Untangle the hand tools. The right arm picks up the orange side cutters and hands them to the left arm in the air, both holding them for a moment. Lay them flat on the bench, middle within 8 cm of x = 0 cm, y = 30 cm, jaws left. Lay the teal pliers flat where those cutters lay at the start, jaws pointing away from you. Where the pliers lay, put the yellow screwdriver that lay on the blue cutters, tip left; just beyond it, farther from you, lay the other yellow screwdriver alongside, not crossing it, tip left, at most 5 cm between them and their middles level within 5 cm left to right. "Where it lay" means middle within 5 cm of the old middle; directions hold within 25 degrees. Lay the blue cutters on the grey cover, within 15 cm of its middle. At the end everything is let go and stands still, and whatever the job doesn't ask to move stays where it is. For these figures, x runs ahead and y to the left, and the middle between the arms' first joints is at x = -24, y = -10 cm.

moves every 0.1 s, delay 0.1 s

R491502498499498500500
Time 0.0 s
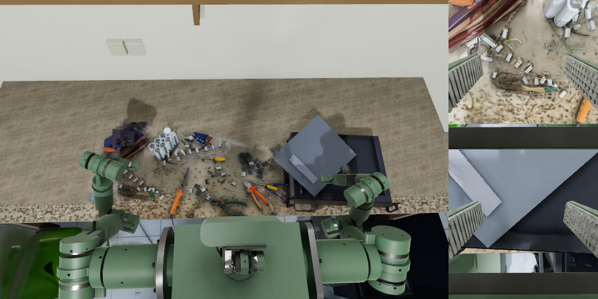C567 R619774331500595532600499501086e625762283 L399775344500596528600500502087e396758288

R482503497498496500500
R466506493496492500495
R452508490495489500495e488499504
R446509490495488500492e485499504
R446510489494487499500
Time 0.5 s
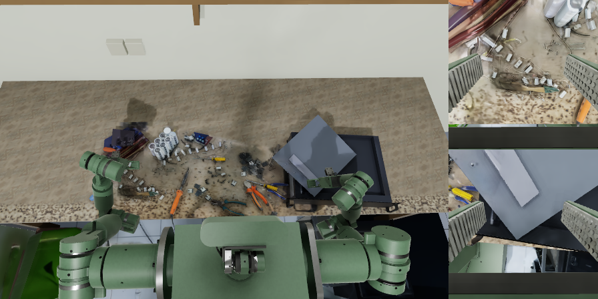C567 R599777326496597524599499517080e618762284 L399775344500596528600500502087e396758288

R444511488494487499495
R444512488494488499500
R449519489495489499500
R453524490495489499500e493501495
R456529490495490498500e496501496
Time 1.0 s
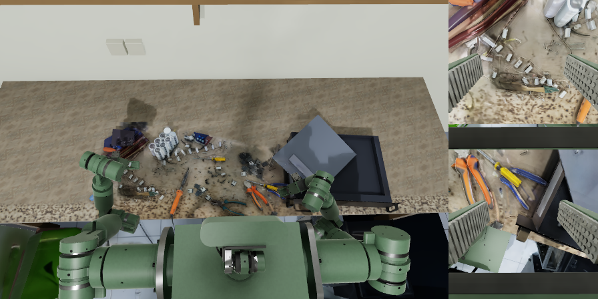C567 R570787319494599512592501540076e606762283 L399775344500596528600500502087e396758288

R459532491496491498500
R461531491496491498500
R462530492496491498500
R474522494497493498500
R484513495498496499500
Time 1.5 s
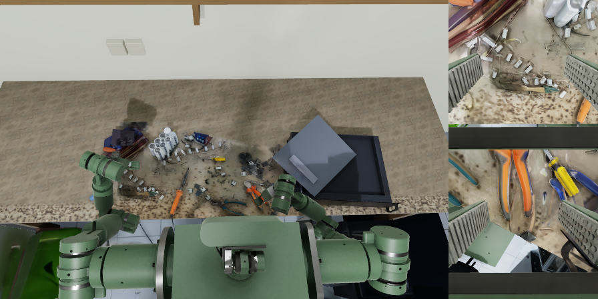C567 R551802315497600505585500553076e602763281 L399775344500596528600500502087e396758288

R492506498
hold
hold
hold
R500506500
R500512501500499500500
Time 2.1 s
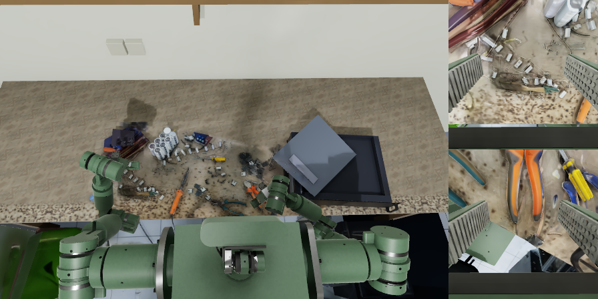C567 R548805315497600504584501555076e601763280 L399775344500596528600500502087e396758288

R502522501500498499500
R503529502
R503526501
R502521500500499500500
R501514499
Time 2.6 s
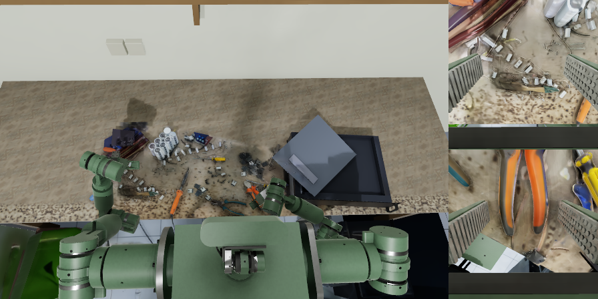C567 R548818315497600504582500557076e607764277 L399775344500596528600500502087e396758288

R501508499
R501504500500500500460
R501501500500500500460
R500500500500500500460
R499500500500500500460
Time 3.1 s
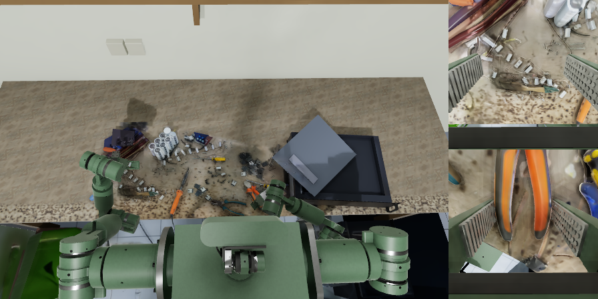C567 R549820315497600504582500557061e608765276 L399775344500596528600500502087e396758288

R500500500500500500460
R500500500500500500460
R499495500
R499490500
R496478502
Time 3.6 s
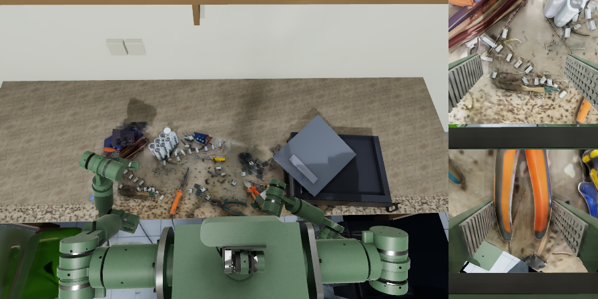C567 R549819315497600504582500557061e607765277 L399775344500596528600500502087e396758288

R493468503e486492517
R492474504e488492515
R494481504
R497490501
R498498501
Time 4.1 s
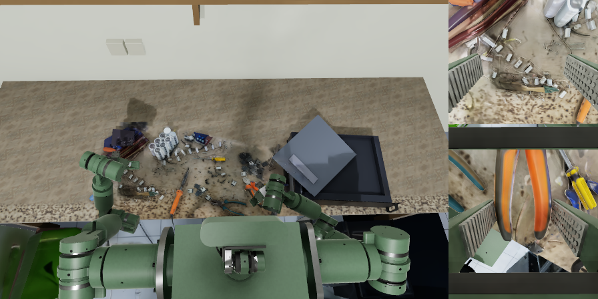C567 R546806316497600504582500557061e602762283 L399775344500596528600500502087e396758288

hold
hold
R495498502500497500490 L508501499500505500500
R489496504500494500490 L517501499500511500500
R478493509500489500490 L533503498501521500494
R469489513500484500490 L546504497501529500494
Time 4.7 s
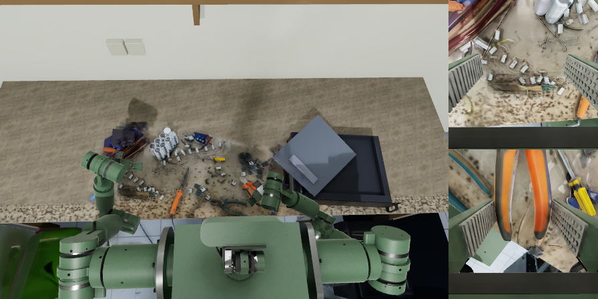C567 R541805318497600503576500565061e598758288 L408776344505596529599500483086e397759288

R464487516500481500490 L550505496500531500492
R461486517501479500490e482469536 L552505496501533499500
R464487516501480500490e486467536 L553505495501534499495
R468487517501482500490 L553505495501533500500
R477491511500488500490 L553505496501533500493
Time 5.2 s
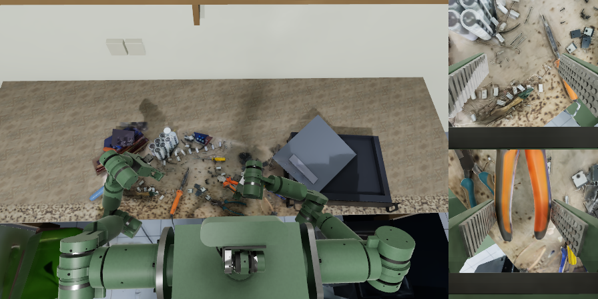C567 R522798325495600502549500587061e589746301 L434778342521595522573500432076e399758289

R485494506500493499490e496479518 L552505496500533499500
R493497503500496500490e504482518 L552504497500533499495
R500499503 L553504496500533499500
L553504496500533499494
L552504496501533499500
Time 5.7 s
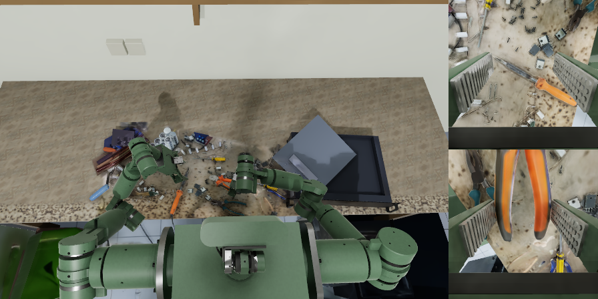C567 R517796328495600502540500592061e587738308 L464781340532595504516499401068e405753297

Re506490510 L549504497500532499494
Re507488512 L547504497500530500500
R502500501 L534503498500521500500
L522501499500514500500
L510500500500507500500
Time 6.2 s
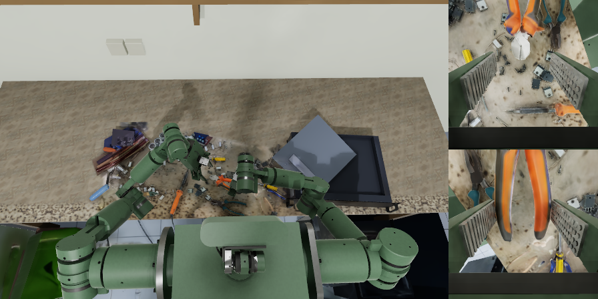C567 R517796328495600502540500592061e588736310 L489783339531594487462500408061e415743307

hold
hold
hold
hold
hold
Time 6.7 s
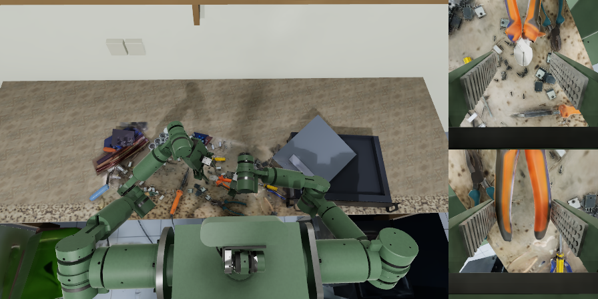C567 R517796328495600502540500592061e589736311 L489783339531594486461500408061e417742308

hold
L502504499
L503508498
L505515497500499500491
L507521496500499500491
L506521495500499500492
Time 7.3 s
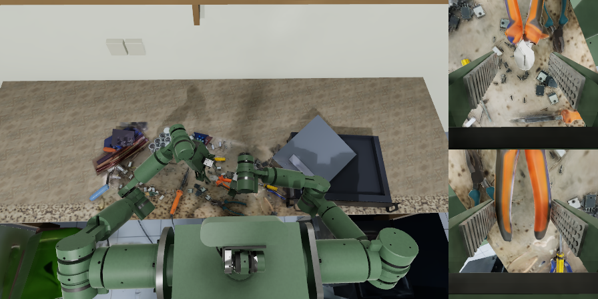C567 R517796328495600502540500592061e589735311 L492789338531594487461500408051e417744307

L506518496
L504512497
L502507498
L501503499500500500460
L500500500500500500460
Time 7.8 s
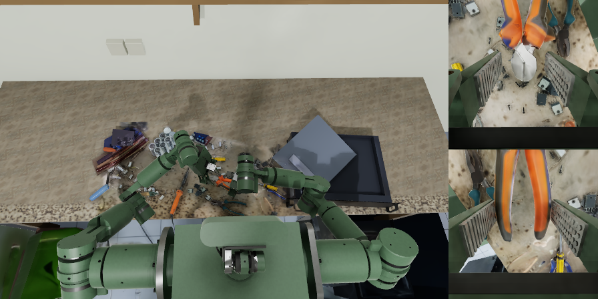C567 R517796328495600502540500592061e589735311 L494795337531594487462500407039e417747304

L500500500500500500461
L500500500500500500470
L500500500500500500470
L500500500500500500470
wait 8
R500500500500500500524
